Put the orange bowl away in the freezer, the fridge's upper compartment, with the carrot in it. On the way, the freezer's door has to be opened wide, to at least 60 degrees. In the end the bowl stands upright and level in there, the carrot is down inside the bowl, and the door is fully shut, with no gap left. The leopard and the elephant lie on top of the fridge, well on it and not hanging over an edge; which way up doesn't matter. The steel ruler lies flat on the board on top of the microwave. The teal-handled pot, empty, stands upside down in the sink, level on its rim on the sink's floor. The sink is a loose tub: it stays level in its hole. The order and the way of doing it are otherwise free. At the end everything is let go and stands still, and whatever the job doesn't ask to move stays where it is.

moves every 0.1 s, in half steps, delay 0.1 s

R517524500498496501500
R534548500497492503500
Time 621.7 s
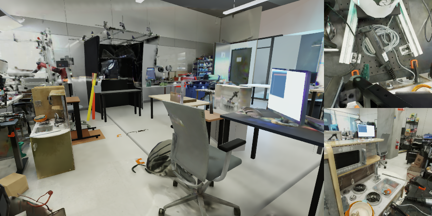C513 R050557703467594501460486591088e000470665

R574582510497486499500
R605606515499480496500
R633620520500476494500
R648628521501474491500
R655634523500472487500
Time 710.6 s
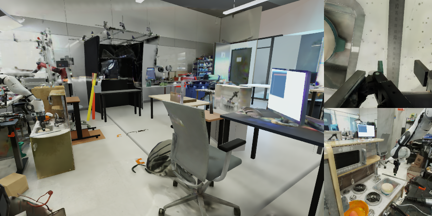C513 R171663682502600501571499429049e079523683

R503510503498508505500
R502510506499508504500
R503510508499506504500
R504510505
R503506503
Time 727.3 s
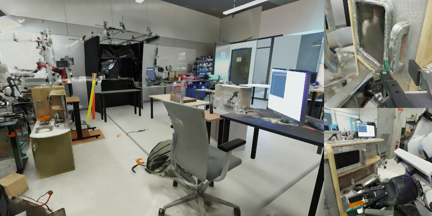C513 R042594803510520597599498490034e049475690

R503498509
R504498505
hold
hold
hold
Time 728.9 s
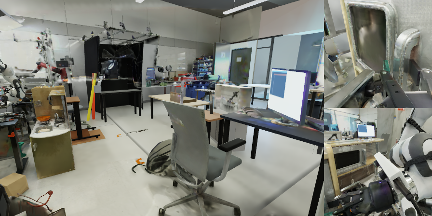C513 R043596819510518598599503489034e057484697

R498504501500498494500
R498504501500498494500
R498504501500498494500
R498504501
R500504500
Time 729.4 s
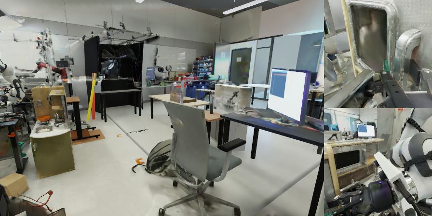C513 R043596819510518598599501490034e057484697

R502504499
R502504499
hold
hold
hold
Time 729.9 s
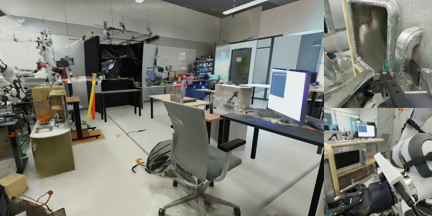C513 R043597819510518598599500490034e058484698

hold
hold
hold
R500496500500500500466
R500496500500500500466
R500496500500500500468
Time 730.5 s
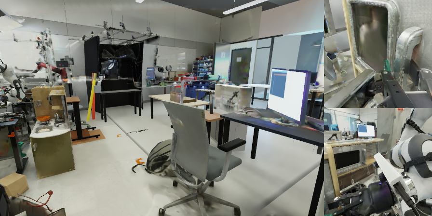C513 R043597819510518598599500490027e058484698

R500496500500500500478
R500496500500500500477
R500496500500500500477
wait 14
R483496493
R468498488
R450498484502502499490
R438498480
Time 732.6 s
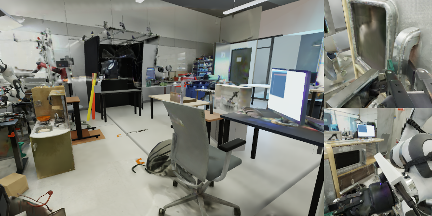C513 R042597818510519598599501489023e058484698

R427498480
R425498480
R440498486
R448498491e519520500
R455498493e525526497
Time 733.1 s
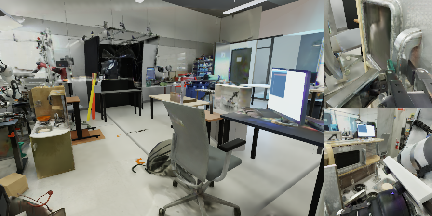C513 R032596815511519598599502489022e057483698

R460500495505502496490
R456500495505500496490
R457500494505498496490
R454500495505498496490
R449500495503496497490e542546487
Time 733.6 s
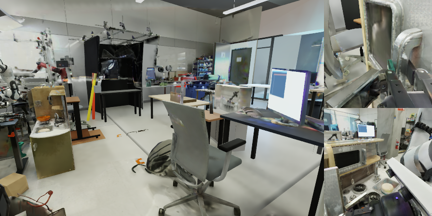C513 R030596815512519597599501487022e058485698

R445500494e546550486
R443500495503496497490
R445500494503496497490
R445500494503494497490
R447500496503494497490
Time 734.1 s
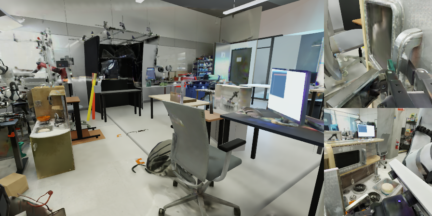C513 R029596815514518597599501485022e060487697

R449500495503492497490
R452500496501492497490
R452500496501492497490
R452500496501492497490e524530496
R452500496501492497490
R456506490501490497514
R460510485499488498508
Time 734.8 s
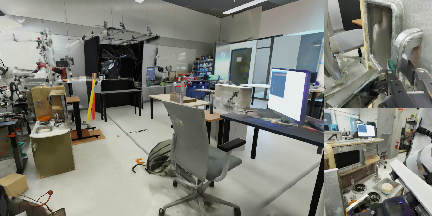C513 R029596815515518597599501485022e061488696

R471508460499496496508
R491506435496508495500e526520442
R509510412490500495500e504494411
R518512396484490497500
R533514409478476499500
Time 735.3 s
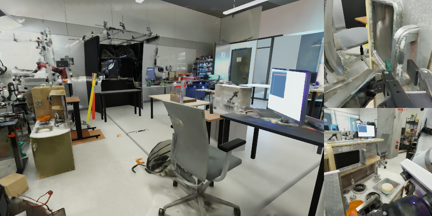C513 R026596807512520597599499488030e061487691

R551514429474468499500
R579514459479470501500
R601514485484474504500
R605516507488476507500
R598518518490478508500
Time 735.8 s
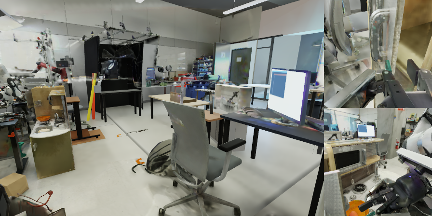C513 R038598796496532595600498505030e055481676

R566518540495482508500
R536520559497486510500
R503524573501494508500e555554546
R485528578504500505500e550550561
R453526553509496507500
